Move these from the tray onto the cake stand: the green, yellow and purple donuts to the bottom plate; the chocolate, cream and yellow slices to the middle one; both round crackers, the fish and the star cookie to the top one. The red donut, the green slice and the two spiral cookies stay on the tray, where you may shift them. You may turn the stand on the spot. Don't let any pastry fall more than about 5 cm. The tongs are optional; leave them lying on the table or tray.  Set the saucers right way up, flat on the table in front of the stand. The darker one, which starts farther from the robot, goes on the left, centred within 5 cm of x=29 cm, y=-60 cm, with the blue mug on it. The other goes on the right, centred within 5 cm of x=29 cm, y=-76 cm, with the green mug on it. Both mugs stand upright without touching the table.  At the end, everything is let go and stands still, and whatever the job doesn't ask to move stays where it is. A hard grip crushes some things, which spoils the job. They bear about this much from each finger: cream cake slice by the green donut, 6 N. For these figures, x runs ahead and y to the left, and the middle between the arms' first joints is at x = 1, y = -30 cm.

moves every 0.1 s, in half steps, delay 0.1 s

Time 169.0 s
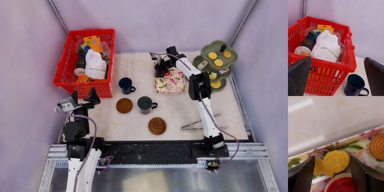C561 R511732430429567522534505594056 L424652347483468593596474509086

R492454506509498506490
R497480505505500503490
R499506504
R501518504
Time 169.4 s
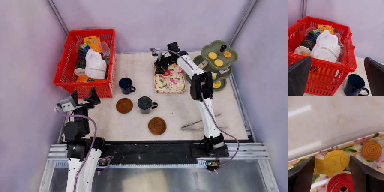C561 R510724430426563524532502595056 L424652347483468593596474509086

R501518504
R501518502
R501518502
R502518500
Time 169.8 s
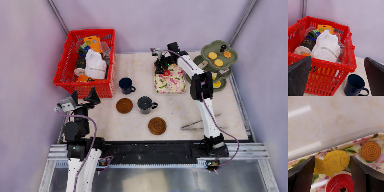C561 R510724430426563524533502595056 L424652347483468593596474509086

R501512502
R501510502
R502512500
R502512500
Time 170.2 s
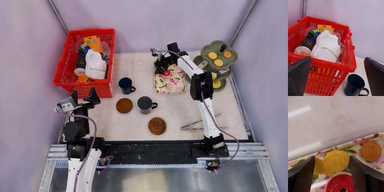C561 R510724431426563524533502595056 L424652347483468593596474509086

R500496498498500501490
R499482498497502503490
R505446495499508506490
R514412493500514508490
R547376477501528504490
R581340464504540499490
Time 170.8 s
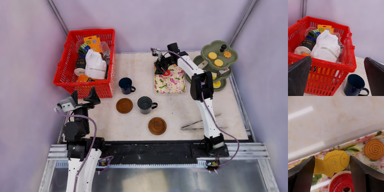C561 R511723428426563524537508593056 L424652347483468593596474509086

R612314455507552496490
R628306457510558494490
R635328453506562493490
R637360445498562491490
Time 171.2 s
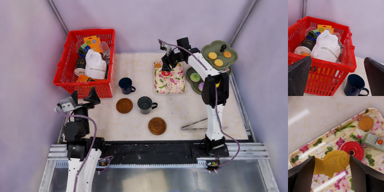C561 R526697420435563542557505582056 L424652347483468593596474509086

R636386434490562489490
R637396427486562490490
R644398426486562490490
R650396426488564491490
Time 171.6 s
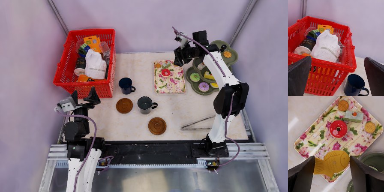C561 R545679412450566557577505563056 L424652347483468593596474509086

R660404434492566492490
R668404446496566493490
R676418461499566494490
R684430471501566494490
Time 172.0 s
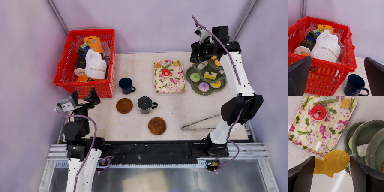C561 R568666406470568567593504537056 L424652347483468593596474509086

R682456479499564494490
R679472482499562494490
R654482486499554494490
R634490492499546496490
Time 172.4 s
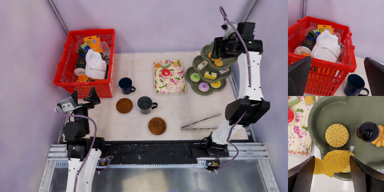C561 R596662405493568573600503507056 L424652347483468593596474509086

R594494496497532495490
R568498500497522497490
R539500499497514497490
R524500496497510497490
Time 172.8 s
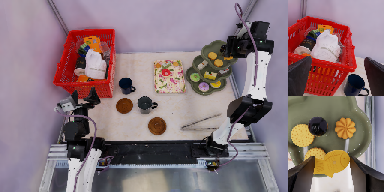C561 R606662405502568573600503495056 L424652347483468593596474509086

R518496494499508496490
R516494494499506496490
R516494496499506496490
R516494496499506496490
R516494496499506496490
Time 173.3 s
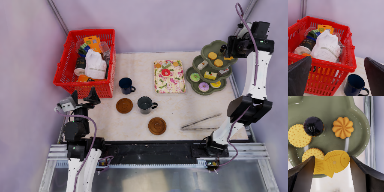C561 R607662405503569573600503493056 L424652347483468593596474509086

R513496497
R507500498
hold
hold
